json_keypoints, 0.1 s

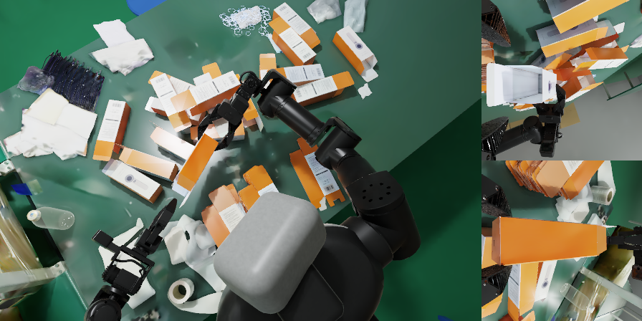R 473 -79 157, -15 84 -52, 85 38 36, 60. L 366 115 207, 48 -83 -27, -20 -40 89, 92. Camera 133 29 1091, 23 -17 -96, -59 -81 0
{"right": {"points": [491.3, -180.5, 218.8, 438.6, -94.5, 142.4, 507.1, -64.3, 171.4]}, "left": {"points": [308.1, 214.8, 239.8, 354.9, 92.1, 257.5, 376.9, 137.6, 157.0]}}

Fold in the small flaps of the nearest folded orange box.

{"right": {"points": [491.3, -180.3, 218.9, 444.8, -91.6, 145.1, 500.7, -66.9, 168.6]}, "left": {"points": [314.2, 204.1, 240.1, 360.7, 81.4, 258.0, 383.4, 126.7, 157.7]}}
